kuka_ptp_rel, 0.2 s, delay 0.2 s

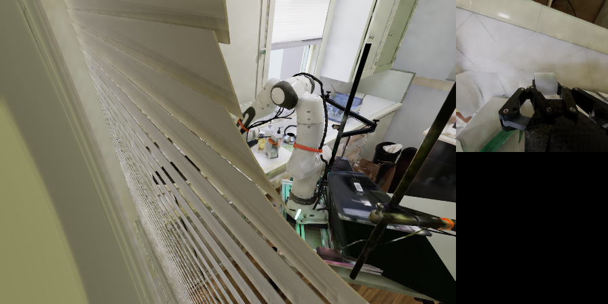R joints -38 11 1 -141 8 160 -17, 407 -306 75, 11 -5 -99, 45 89 1, 49. Camera 178 866 938, 20 -81 -56, -97 -24 0

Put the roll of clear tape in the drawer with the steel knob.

PTP_REL {A1 -0.06, A2 -0.04, A3 0.05, A4 0.01, A5 -0.05, A6 -0.01, A7 0.01}
GRIP(10.1)
